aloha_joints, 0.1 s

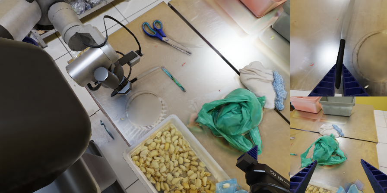R joints -19 -46 -29 -132 -60 92 -83, 439 -315 256, 79 23 -57, 28 -96 1, 103. L joints -54 54 -58 -138 51 100 -7, 279 142 47, 28 4 -96, 14 -99 0, 16. Camera 166 -143 785, 20 26 -94, 82 -58 1
[-0.941, 0.943, -1.013, -2.413, 0.893, 1.746, -0.127, 0.15, -0.323, -0.800, -0.503, -2.310, -1.046, 1.598, -1.449, 1.00]

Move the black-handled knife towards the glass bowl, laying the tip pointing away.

[-0.954, 0.942, -1.085, -2.427, 0.861, 1.729, -0.210, 0.00, -0.323, -0.800, -0.503, -2.310, -1.046, 1.598, -1.449, 1.00]
